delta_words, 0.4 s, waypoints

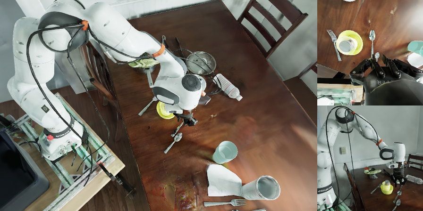R 132 942 402, 3 100 0, 76 -2 -65, 34. Camera 1066, 1 89 46, 100 -2 0

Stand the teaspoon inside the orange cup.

R left 53 up 39 near 71 tipaway 14 tipright 10
